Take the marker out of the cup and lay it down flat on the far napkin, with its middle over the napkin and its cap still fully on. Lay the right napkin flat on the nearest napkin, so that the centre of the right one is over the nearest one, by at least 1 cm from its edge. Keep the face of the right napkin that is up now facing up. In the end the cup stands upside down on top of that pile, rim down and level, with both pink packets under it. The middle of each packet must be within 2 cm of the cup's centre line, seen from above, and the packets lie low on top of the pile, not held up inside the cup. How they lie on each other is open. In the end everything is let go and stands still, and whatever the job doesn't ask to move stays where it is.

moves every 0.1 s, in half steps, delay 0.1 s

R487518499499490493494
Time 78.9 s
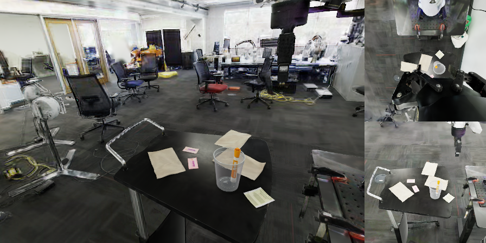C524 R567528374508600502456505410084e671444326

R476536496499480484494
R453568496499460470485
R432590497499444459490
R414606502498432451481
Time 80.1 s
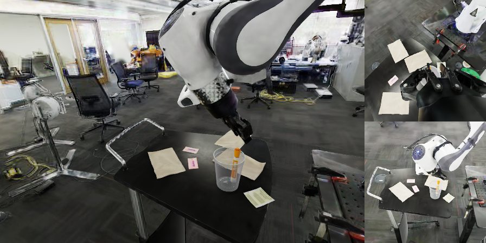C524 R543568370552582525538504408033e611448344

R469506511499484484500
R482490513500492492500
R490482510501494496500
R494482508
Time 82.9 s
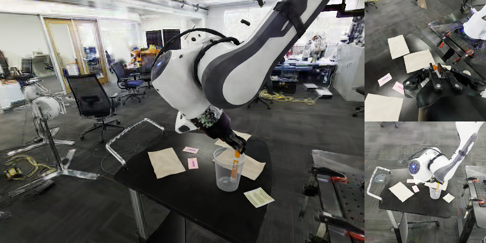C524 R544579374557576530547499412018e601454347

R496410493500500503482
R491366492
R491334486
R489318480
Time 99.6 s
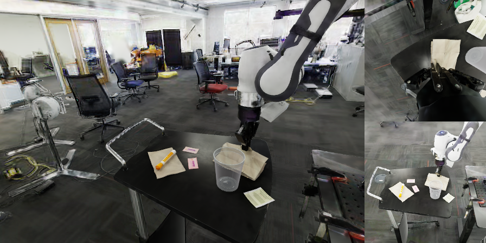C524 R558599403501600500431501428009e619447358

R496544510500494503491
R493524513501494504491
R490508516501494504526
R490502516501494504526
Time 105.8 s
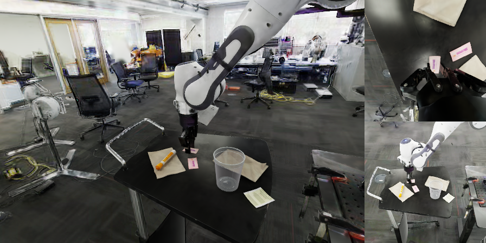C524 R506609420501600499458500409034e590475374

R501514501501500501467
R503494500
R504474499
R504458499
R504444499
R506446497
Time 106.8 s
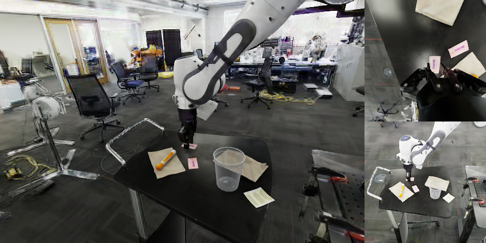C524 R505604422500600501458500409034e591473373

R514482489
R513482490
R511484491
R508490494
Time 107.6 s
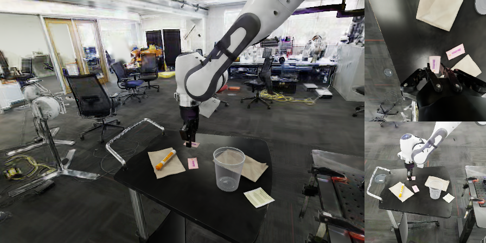C524 R507601420501600500458501409034e593470372

R496504501
R496504501
R496504501
R496504501
R496504501
R494504503
R516502490499512501490
R538502479499522501490
R583500453500544503490
R620494433501558501490
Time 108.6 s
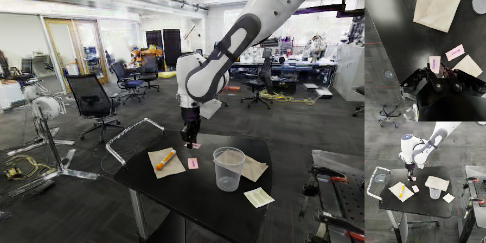C524 R509603419501600499452500412034e594469371

R653484412501572501490
R670476401501578501490
R674472396501580501490
R672472398503578503490
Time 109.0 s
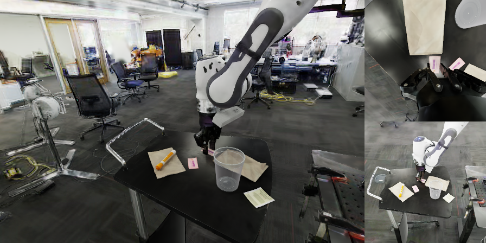C524 R527604409501600499424500435034e600460365

R640484416503562503490
R609498433503546503490
R565510457503528503490
R535520476501516504490
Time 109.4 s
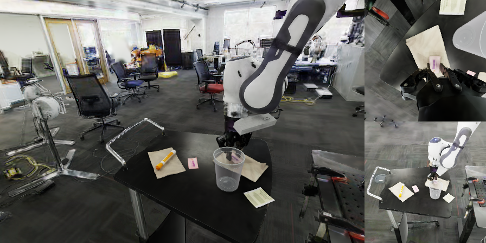C524 R547605398501600499408501461034e609452358

R514514489501508504490
R501508496
R496502499
R494500500
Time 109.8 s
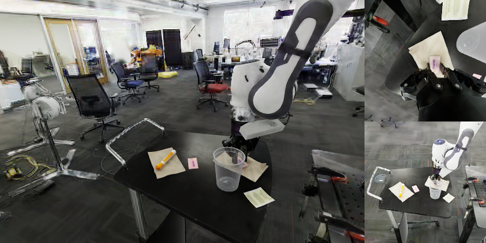C524 R551607395501600499406500466034e610451358

R496500499
R496500499
hold
hold
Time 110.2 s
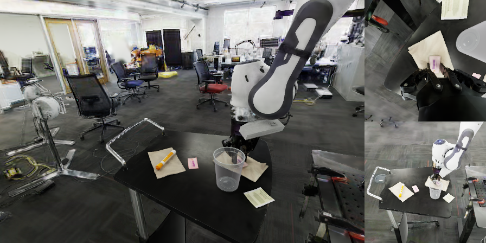C524 R550607396500600500406500466034e610451358

hold
hold
R500500500500500500518
R500500500500500500518
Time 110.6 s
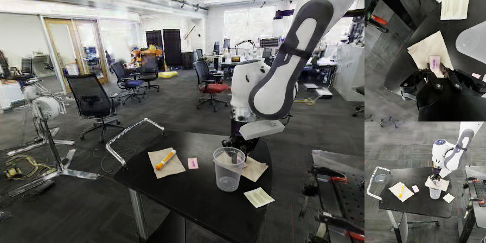C524 R550607395500600500406500466033e609451357

R500500500500500500518
R500500500500500500512
R496474501
R492450500
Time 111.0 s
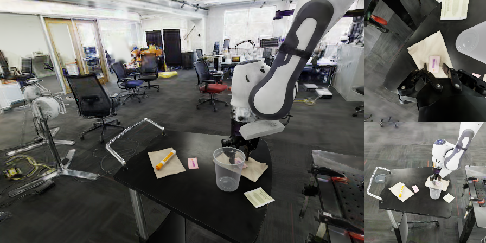C524 R550607395500600500406500466051e610451357

R445444504500510500500
R401444506499520499500
R359460509499526496500
R336482512499530496500
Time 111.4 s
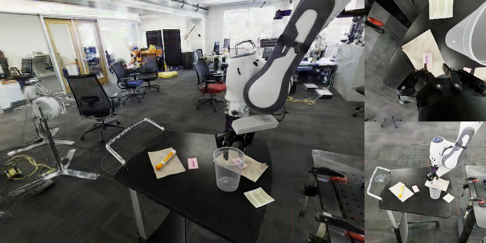C524 R542601395498600500404498472051e610451356

R330504517500532494500
R332522522499532493500
R363528524499526493500
R391526524499522493500
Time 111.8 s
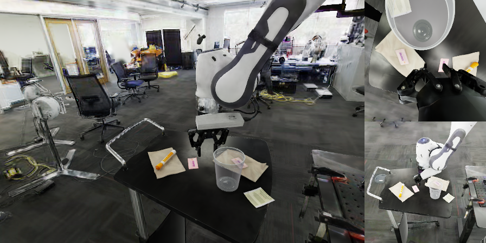C524 R518598395497600501401497487051e601456355

R435520523499514493500
R466512520499508493500
R484504516500504494500
R496500513
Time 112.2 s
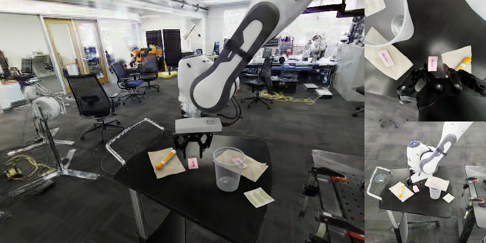C524 R508601396498600500400498494051e593462357

R499498510
R500498508
R499498507
R499500504
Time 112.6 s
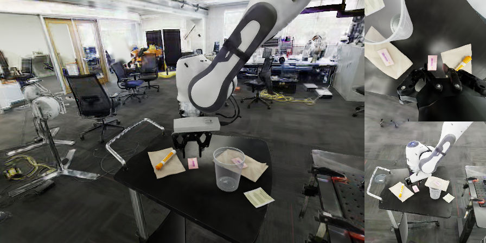C524 R508601397499600500400499495051e592463357

hold
hold
hold
hold
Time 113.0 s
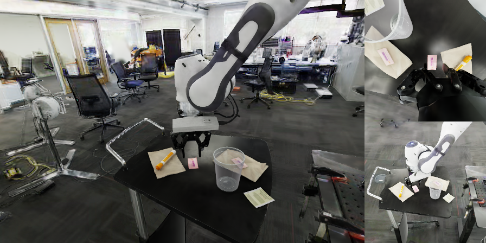C524 R507601398500600500400500495051e592464357

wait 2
R500514503
R499530504500498500500
R499540504
R496544504
R493538504
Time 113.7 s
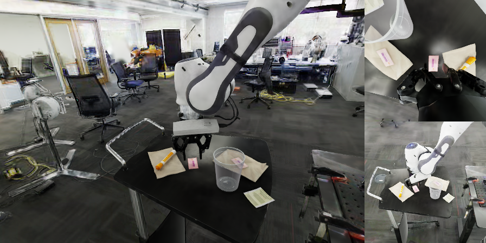C524 R508604398502600500400502495051e590465357

R492530506
R490522504
R490516504
R492514503
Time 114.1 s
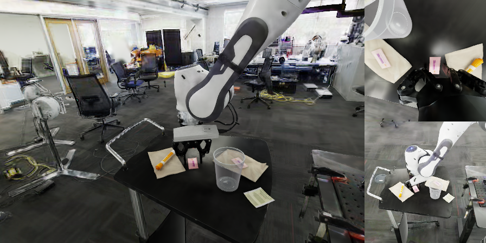C524 R508609398502600500400502495051e588468358

R492514503
R492514503
R492516503
R493516501499498504486
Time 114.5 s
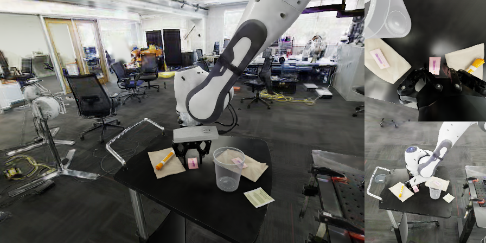C524 R508609398502600500400502495051e588468358

R493516501499498504486
R496518501499498504469
R500520500499498504479
R501518499497498503463
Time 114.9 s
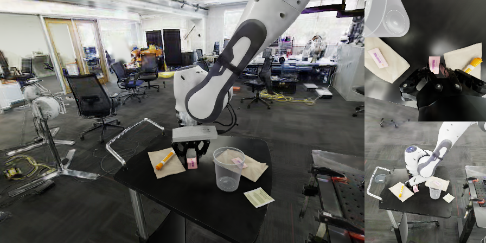C524 R507609398501600501400501495035e588468358

R504516499499498501467
R504514499499498501467
R504512499499498501467
R504492499
R506472497
R506458497
R508444497
R508444497
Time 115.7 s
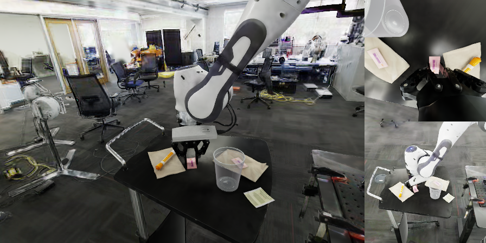C524 R506608398501600501400501495034e588468358

R510450496
R513460496
R516470496
R516474496
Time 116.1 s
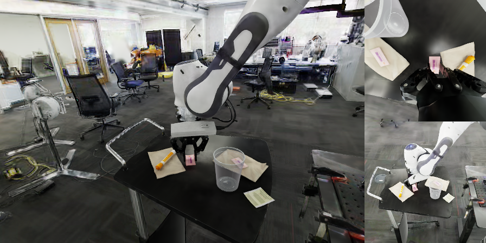C524 R506605398500600501400500495034e589466357

R516474496
R516476496
R513480496
R508488497
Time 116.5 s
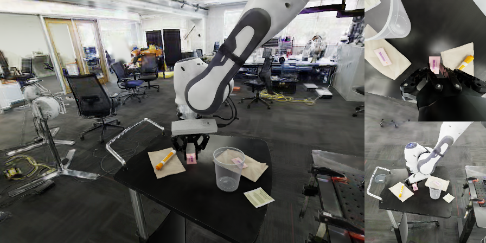C524 R507603398500600500400500495034e590465357

R504496499
hold
R499506501
R497506503
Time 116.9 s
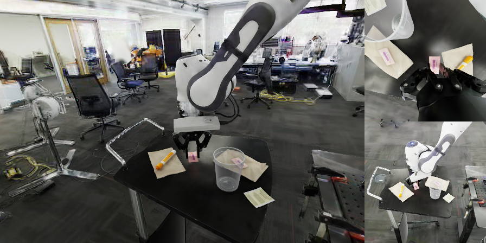C524 R508601398500600500400500494034e592463357

R494504503
R494504503
R494504503
R494504503
R494504503
R494504503
R518502501
R542502500
R588500497
R629492493
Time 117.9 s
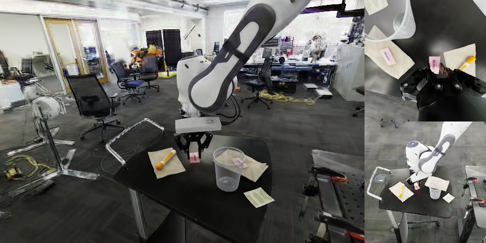C524 R511602398501600500400501494034e593463357

R661482488
R680472484
R674470481
R665474478
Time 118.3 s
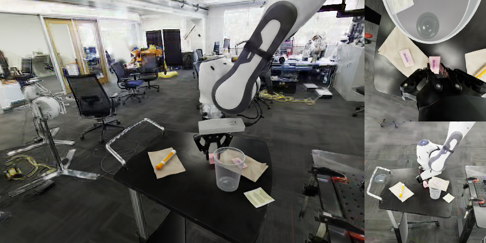C524 R530604398502600499400502495034e600457357

R624486480
R590498483
R552510487
R530518493
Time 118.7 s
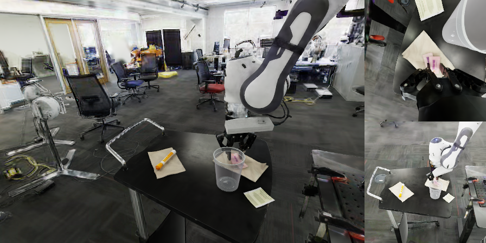C524 R547604396502600499400502494034e609451356

R514512497
R507508501
R504504501
hold
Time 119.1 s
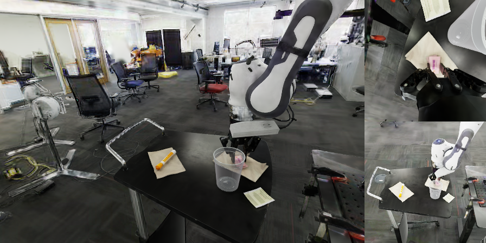C524 R550606395501600499400501494034e609451356

hold
hold
hold
hold
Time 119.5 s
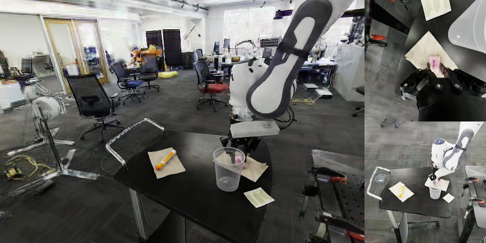C524 R550606396501600500400501494034e609451356

hold
hold
R499496499
R499496499
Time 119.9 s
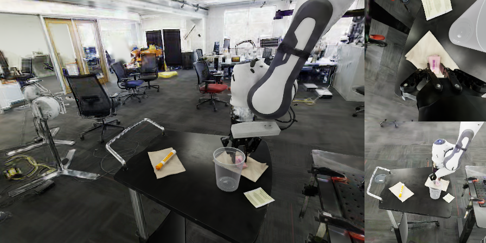C524 R550606396500600500400500494034e609451356

R499496499499500501518
R499496499500500500518
R499496499500500500518
R499494499500500500512
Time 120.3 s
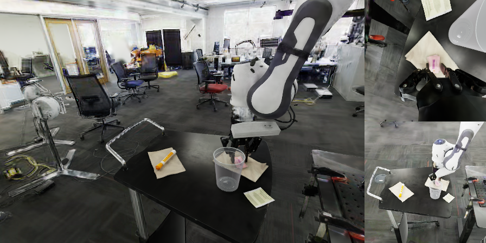C524 R550606396500600500400500494044e609451356

R497472497497500500500
R496450496493500501500
R489440486470502499506
R482436479450504499506
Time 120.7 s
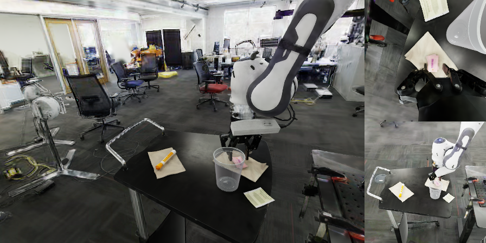C524 R550604395499600498400499494052e611450356

R470446476434506499511
R462462479428506502506
R456478479424506500511
R453494479421506500506
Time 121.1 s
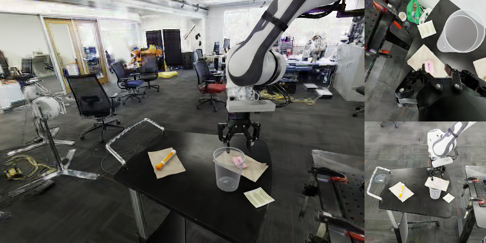C524 R547594390498595468400497499064e615449359

R450506479419506499510
R448514479418506497506
R448516482418506497512
R446516483417506496507
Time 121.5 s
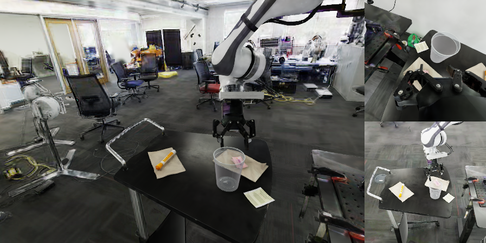C524 R542590385495574433400496503075e609457370

R453516490431504496509
R460518494442504496500
R472520500463502494500
R482518501479500493500
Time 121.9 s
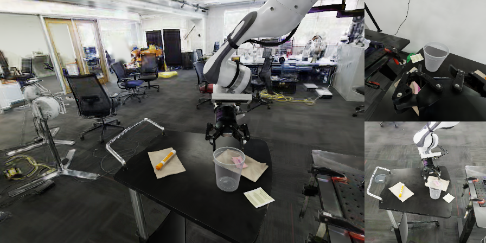C524 R537589382492548413400497508084e603469383

R490516504490498493500
R494512503494498494500
R497510503496498493500
R501512501496500493500
